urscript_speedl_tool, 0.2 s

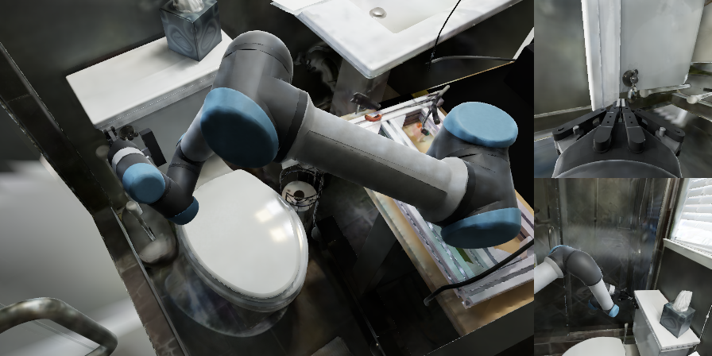R -399 785 631, -53 41 74, 23 91 -34, 1. Camera 1162, 0 84 55, 100 0 0

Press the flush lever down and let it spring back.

speedl(in_tool([-0.001, 0.040, 0.059, 0.00, 0.00, 0.00]), a=5)
rq_move(252)
